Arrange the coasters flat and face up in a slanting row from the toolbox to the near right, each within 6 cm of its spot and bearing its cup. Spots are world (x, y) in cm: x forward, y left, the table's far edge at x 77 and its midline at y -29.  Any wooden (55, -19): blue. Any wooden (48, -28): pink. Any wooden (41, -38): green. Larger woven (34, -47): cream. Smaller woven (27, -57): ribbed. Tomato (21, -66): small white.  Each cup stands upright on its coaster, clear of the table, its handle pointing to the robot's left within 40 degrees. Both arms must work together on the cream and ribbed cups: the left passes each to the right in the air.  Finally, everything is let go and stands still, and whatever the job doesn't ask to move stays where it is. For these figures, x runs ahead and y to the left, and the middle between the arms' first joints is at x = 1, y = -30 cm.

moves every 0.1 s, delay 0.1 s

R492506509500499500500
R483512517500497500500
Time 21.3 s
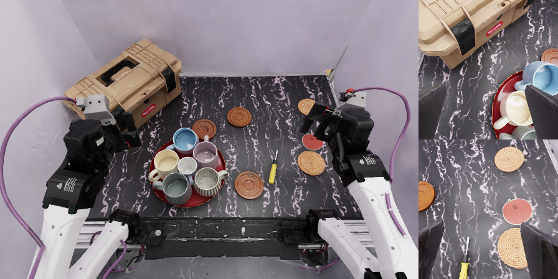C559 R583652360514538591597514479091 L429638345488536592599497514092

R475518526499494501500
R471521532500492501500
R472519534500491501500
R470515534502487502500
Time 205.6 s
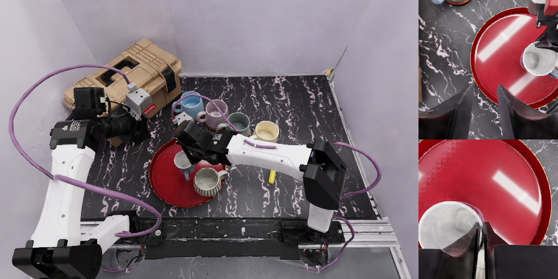C559 R478679346458575551579502561006 L447650349551565557574501433027

R501461499503500506495
R500462500503500507495
R498460502504500508495
R496459502504500509495
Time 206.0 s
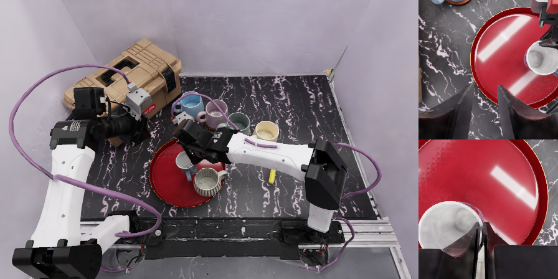C559 R479679345459576551579501561006 L447650349551565557574501433027

R495461503505500509495
R496469502504500508495
R498484501502500504495
hold
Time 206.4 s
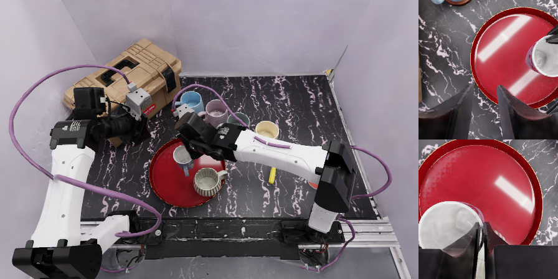C559 R478668346453570554579505562006 L447650349551565557574501433027

R498509501
R499510501
R499510501
R499510501
R499510501
R499509501
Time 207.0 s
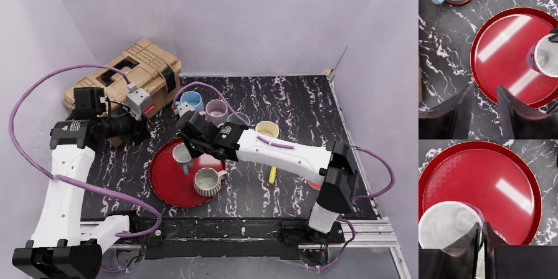C559 R478668346453570554579505562006 L447650349551565557574501433027

R499506501
R500502501
R500500500
hold
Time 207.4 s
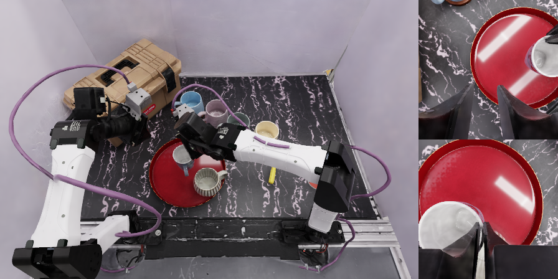C559 R478670346454571553579505562006 L447650349551565557574501433027

hold
R505490500500501501495
R510481499500503500495
R524477497500509500495
R537472494500514501495
R543471494501516501495
R552474492501518501495
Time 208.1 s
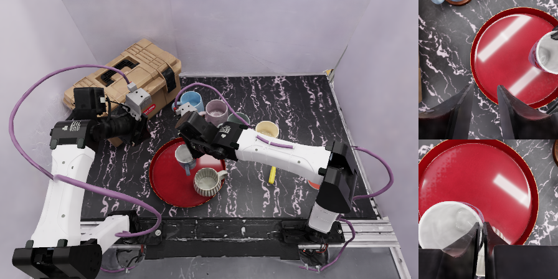C559 R484664345459571558584505554006 L447650349551565557574501433027

R556482491500519500495
R558492491499520499495
R560498491499521498495
R561499493499522498495
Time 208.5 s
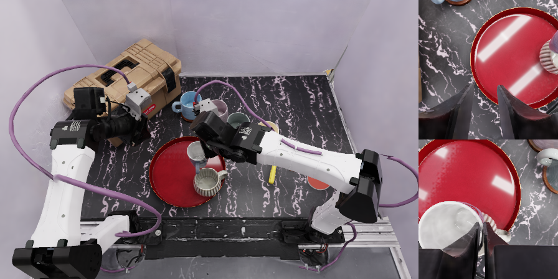C559 R495661343466570563591506542006 L447650349551565557574501433027

R560499494499522498495
R561499494500523498495
R562501494500523498495
R562503493500522497495
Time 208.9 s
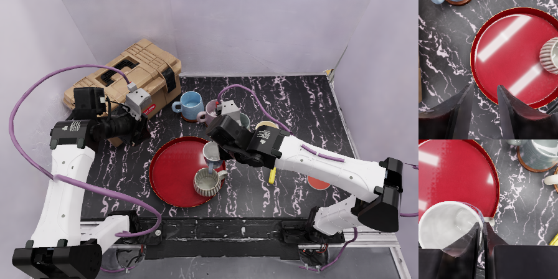C559 R511661341479570568597507523006 L447650349551565557574501433027

R563504493499523497495
R563505493500523497495
R562506492500522496495
R563508491500522496495
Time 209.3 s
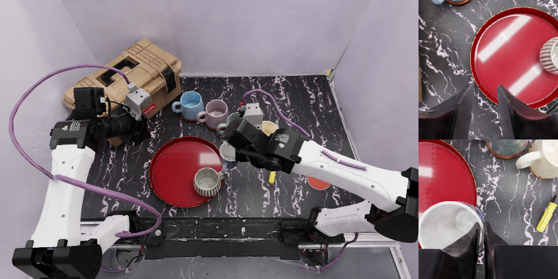C559 R523661339489570570599509506006 L447650349551565557574501433027

R564508491499523495495
R563509491499522495495
R564510491499522495495
R564512489499522494495
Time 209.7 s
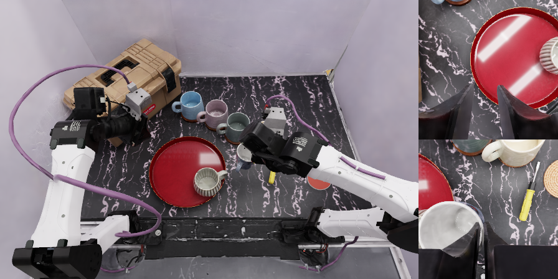C559 R539662338504571570598510485006 L447650349551565557574501433027

R563512489499522494495
R563512488499522494495
R563513488499521494495
R563513488499521493495
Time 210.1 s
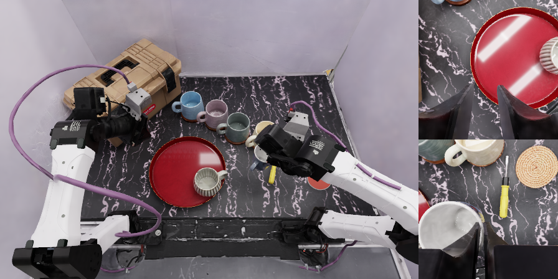C559 R554665336517571568593510466006 L447650349551565557574501433027

R562513487499520493495
R561514487498520493495
R560516486498520493495
R560517485497520493495
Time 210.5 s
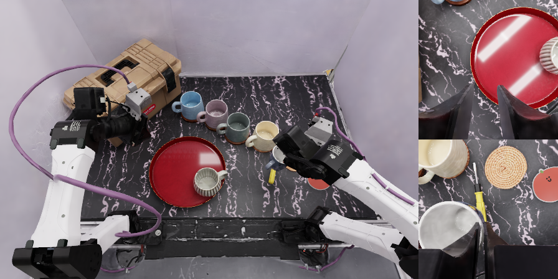C559 R567667335528571565586511450006 L447650349551565557574501433027

R558517484496519493495
R556518484496517493495
R553519485496516494495
R549521486496514495495
